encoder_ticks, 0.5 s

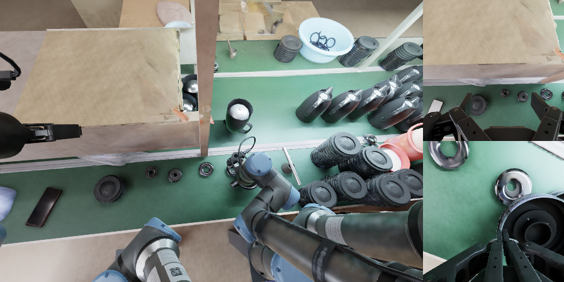R joints -53 -92 -154 -24 90 11, 293 -191 79, 0 1 -100, 44 -90 -1, 3. L joints -45 -53 -111 -85 69 41, 371 305 531, 49 -1 -87, -1 -100 0, 87. Camera 162 -2 896, 40 -9 -91, -10 -99 5
1447,1007,290,1776,3076,2168,3,1540,1448,786,1078,2838,2520,87

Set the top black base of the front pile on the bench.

1669,1023,223,1828,3075,2457,0,1540,1448,786,1078,2838,2520,87
